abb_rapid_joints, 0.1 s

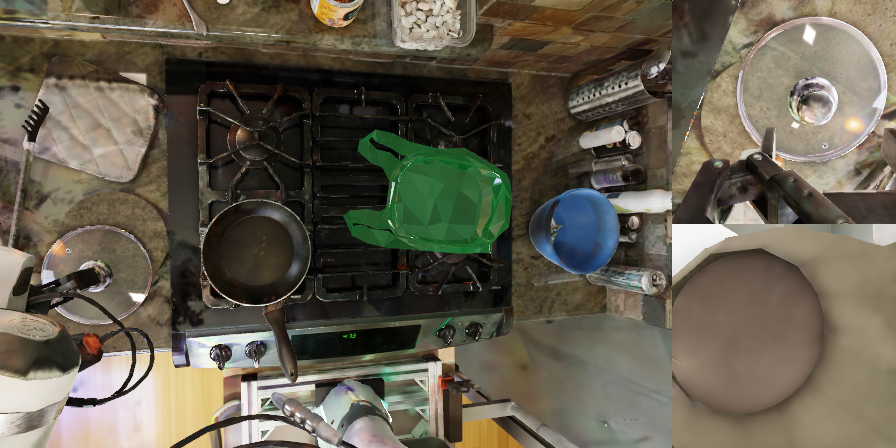R joints 12 21 48 -110 -19 123 41, 339 509 145, 0 0 -100, -45 90 0, 78. Camera 452 209 770, -1 -21 -98, 0 -98 21
MoveAbsJ [12.4,20.7,47.8,-109.6,-18.7,122.9,41.4], vmax, fine, tool0;
g_MoveTo 78.0;

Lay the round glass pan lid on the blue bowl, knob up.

MoveAbsJ [14.2,22.8,46.5,-107.0,-20.0,121.9,43.0], vmax, fine, tool0;
g_MoveTo 78.4;
